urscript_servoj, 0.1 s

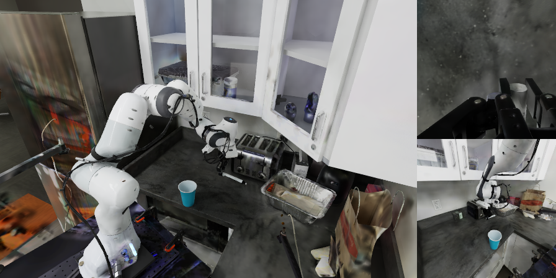R joints 10 38 -11 -107 21 142 58, 631 20 112, -1 13 -99, 96 26 2, 20. Camera -224 -656 943, 65 58 -49, 67 -74 0
servoj([0.1791, 0.6586, -0.1874, -1.8664, 0.3715, 2.4761, 1.0131])
rq_move(196)

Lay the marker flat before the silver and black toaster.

servoj([0.2428, 0.8133, -0.2421, -1.7439, 0.3048, 2.5144, 1.1083])
rq_move(255)
